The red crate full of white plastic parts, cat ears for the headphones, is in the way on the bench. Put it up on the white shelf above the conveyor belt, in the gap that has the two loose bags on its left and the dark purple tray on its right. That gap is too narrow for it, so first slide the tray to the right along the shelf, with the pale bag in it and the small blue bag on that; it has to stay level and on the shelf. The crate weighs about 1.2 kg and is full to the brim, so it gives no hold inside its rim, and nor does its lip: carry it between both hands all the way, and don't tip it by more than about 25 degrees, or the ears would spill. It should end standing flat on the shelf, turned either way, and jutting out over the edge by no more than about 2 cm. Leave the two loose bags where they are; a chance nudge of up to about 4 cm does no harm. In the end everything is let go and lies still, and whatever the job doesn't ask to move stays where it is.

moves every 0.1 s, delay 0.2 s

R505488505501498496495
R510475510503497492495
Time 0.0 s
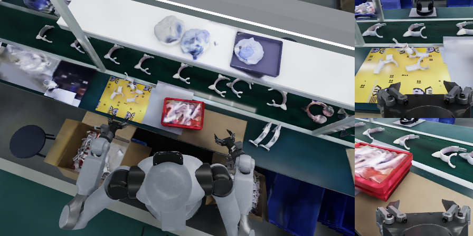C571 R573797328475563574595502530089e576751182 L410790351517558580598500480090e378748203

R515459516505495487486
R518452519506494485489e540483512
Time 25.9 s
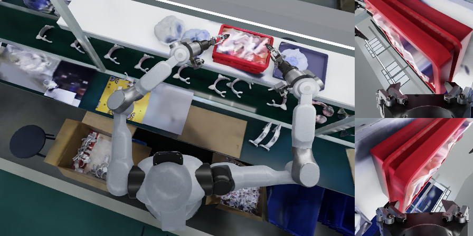C571 R614690411474524593442419505089e632702256 L560692427578524558451580534090e433700332

R502501499 L494500504500498500500
L496500502
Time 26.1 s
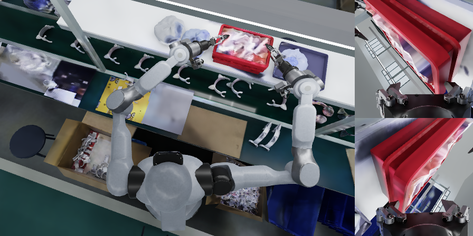C571 R615690411474524594442419505088e632702256 L559692428578524558451580533090e432699332

hold
hold
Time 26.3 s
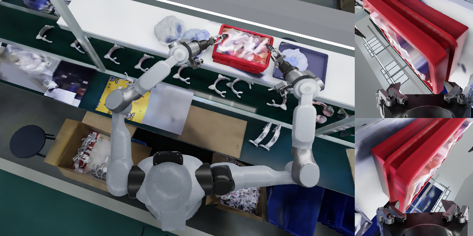C571 R615691411474524594442419505088e632702256 L559692428577524559450580533090e432698332

hold
hold
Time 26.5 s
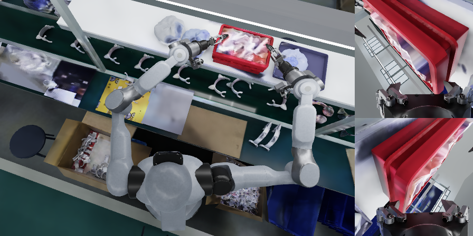C571 R615690411474524593442419505088e632702256 L558692428577524559451581533090e431698332

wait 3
R503492496 L494491499
R507483491 L489483497
R507469482503502499500 L484470489503499500500
R506464476505504498500 L483465482506497499500
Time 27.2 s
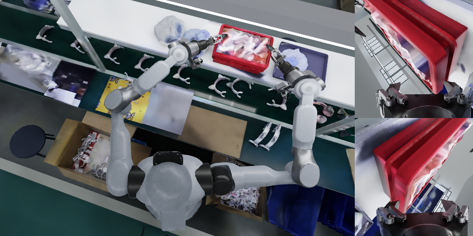C571 R616688409474525593441419506088e632702255 L556689427577524559450581532090e429697332

R500461473507504497500 L485462477507497499500
R497462473507504497500 L486465474507497500500e478485493
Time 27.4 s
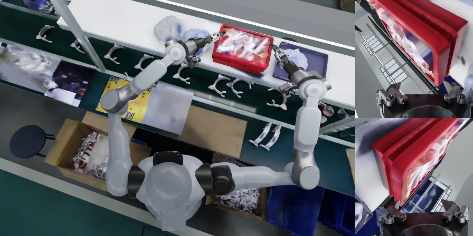C571 R619680403479522595440420505088e633705252 L551681424575521563450579534090e424695331

R496463472507504497500 L486463474508496499500e479484492
R496463472507503497500 L486465475508496499500
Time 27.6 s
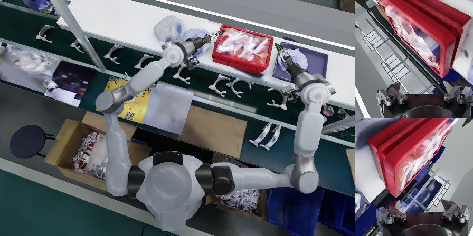C571 R619673398483518597438421504088e633708249 L547673419573517566449578536090e419692329

R497477483505501498500 L493481484504498500500
R497491494 L499493493
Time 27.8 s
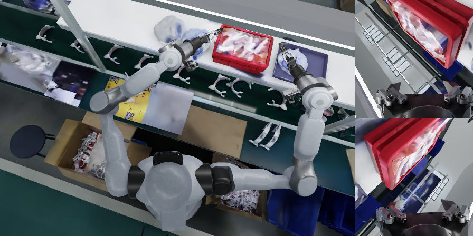C571 R619668394485516598437422503088e633709248 L545669416571514569448577538090e417690328

R498499499
R498499500
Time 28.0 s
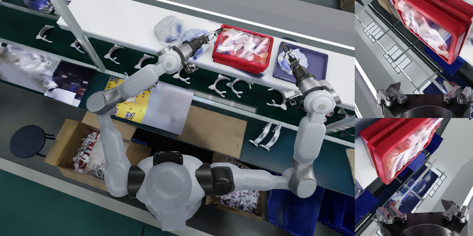C571 R619666392485514598437423501088e633710247 L545667414571514569448577538090e416689328

R498499500
R498499500
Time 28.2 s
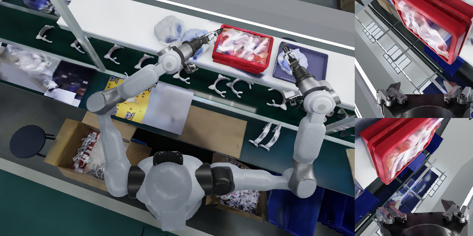C571 R619666392485514598437423501088e633710247 L545667414571513569448577538090e416689328

R498499500
hold
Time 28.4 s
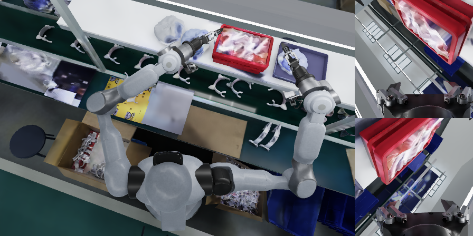C571 R619665392485514598437423501088e633710247 L545667414571513569448577538090e416689328

hold
hold
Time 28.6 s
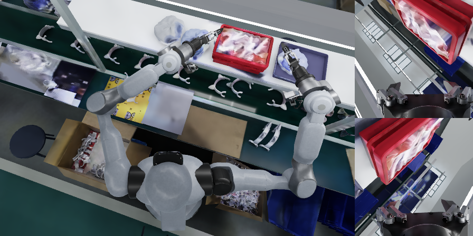C571 R619665392485514598437423501088e633710247 L545667414571513569448577538090e416689328

hold
hold
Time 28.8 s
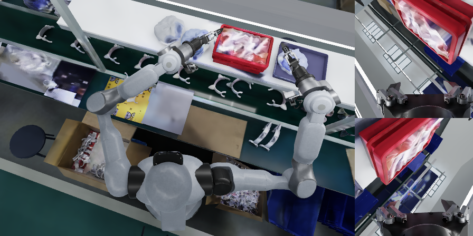C571 R618665392485514598437423501088e633710247 L545667414571513569448577538090e416689328

hold
hold
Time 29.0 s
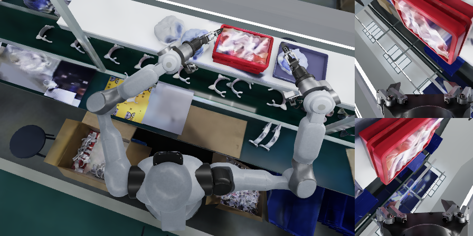C571 R618665392485514598437423501088e633710247 L545667414571513569448577538090e416689328

hold
hold
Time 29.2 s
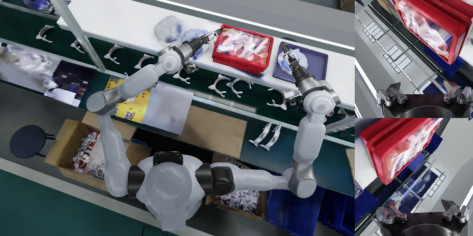C571 R618665392485514598437423501088e633710247 L545667414571513569448577538090e416689328

done
